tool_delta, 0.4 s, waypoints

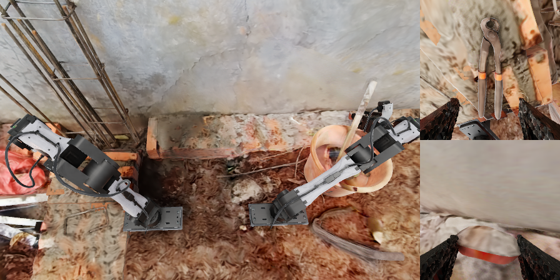R 633 887 582, -40 38 83, 91 22 34, 66. L -471 830 327, 7 100 -3, 44 0 90, 66. Camera 948, 0 89 46, 100 0 0

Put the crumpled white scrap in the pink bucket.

R515519482489496485496 L500500500500500500501
